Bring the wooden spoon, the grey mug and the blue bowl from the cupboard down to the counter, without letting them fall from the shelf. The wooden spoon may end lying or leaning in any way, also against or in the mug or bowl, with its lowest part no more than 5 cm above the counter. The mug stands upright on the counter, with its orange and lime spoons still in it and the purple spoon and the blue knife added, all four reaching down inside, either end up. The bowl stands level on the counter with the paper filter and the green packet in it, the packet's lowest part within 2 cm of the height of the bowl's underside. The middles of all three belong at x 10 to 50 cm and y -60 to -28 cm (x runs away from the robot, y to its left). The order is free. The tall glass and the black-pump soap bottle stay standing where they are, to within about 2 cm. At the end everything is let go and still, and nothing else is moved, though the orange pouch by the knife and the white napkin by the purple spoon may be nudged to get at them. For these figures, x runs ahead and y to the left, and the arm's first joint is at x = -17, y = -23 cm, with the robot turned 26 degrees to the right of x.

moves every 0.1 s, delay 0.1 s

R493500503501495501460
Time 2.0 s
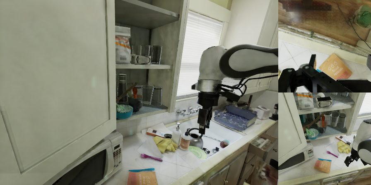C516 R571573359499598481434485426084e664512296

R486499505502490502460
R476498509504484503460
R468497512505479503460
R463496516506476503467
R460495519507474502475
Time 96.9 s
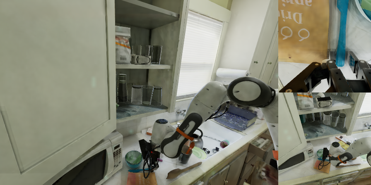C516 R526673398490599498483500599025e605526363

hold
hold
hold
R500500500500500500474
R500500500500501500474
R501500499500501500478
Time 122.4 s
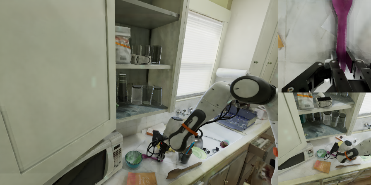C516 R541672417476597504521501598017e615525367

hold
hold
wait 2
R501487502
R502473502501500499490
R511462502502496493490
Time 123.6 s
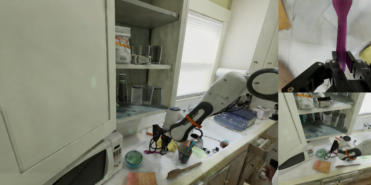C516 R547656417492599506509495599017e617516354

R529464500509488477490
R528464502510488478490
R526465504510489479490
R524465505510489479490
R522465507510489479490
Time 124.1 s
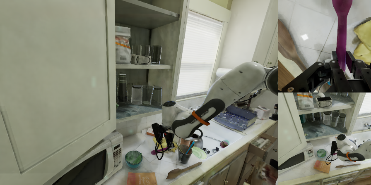C516 R557643414517597515489486598017e619510341

R520464508510489479490
R519462509510489479490
R519460509511489479490
R519457510511488478490
R518455511511488478490
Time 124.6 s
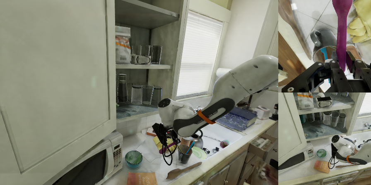C516 R566630414539588528471483594017e620507333

R518454512511488477490
R517453513510487477490
R516454513510487477490
R516455513510488477490
R516459514509488477490
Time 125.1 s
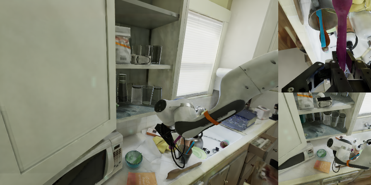C516 R575614414557570543454483587017e622506326

R516464514509489477490
R517471514508489478490
R517476513507490478490
R516482512506490480490
R513486511505491483490
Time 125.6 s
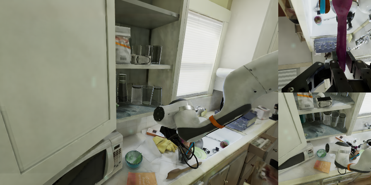C516 R584602416569548554443490581017e622506324

R509490511504492485490
R506491511504493488490
R502496510503494491490
R500500510503494493490
R498504510503494493490
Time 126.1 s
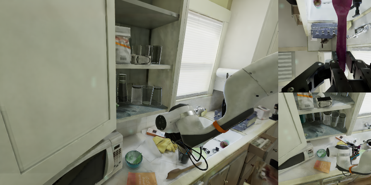C516 R589599417573536559438496578017e622506323

R498505511503494493490
R496506510502495494490
R493506510502496496490
R491505510502496498490
R489504511502496499490
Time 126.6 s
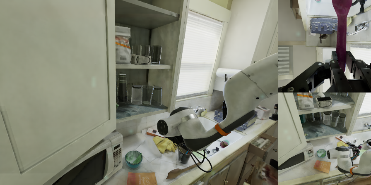C516 R592600417573531561436499577017e622506324

R489503510502496499490
R489503510502496499490
R491504509501497500490
R492504507
R494503505
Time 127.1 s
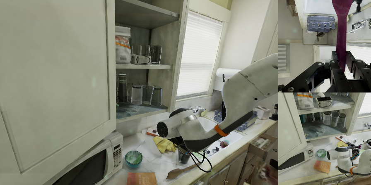C516 R591600419572529563434499575017e621506325

R495502503
R498501502
hold
hold
hold
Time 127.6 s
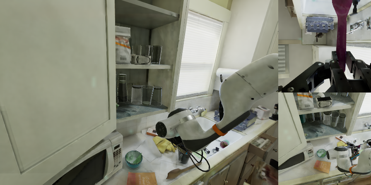C516 R589601420571529564434499575017e620507327

hold
R501513500501500499490
R502525501501500498490
R502539501501500497490
R502548500501500496490
R502552500501501497490
R502548499501501497490
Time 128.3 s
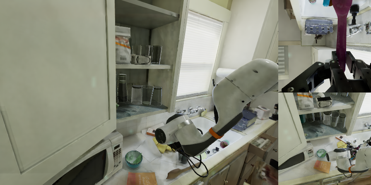C516 R589611420571529564433499574017e616509333

R502535499501501497490
R501527500
R500521501
R500518501
R501516501
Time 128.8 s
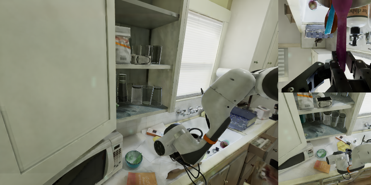C516 R589625420571528564433500574017e610514344

R501512501
R501509501
R501507501
R501506501
R501507500
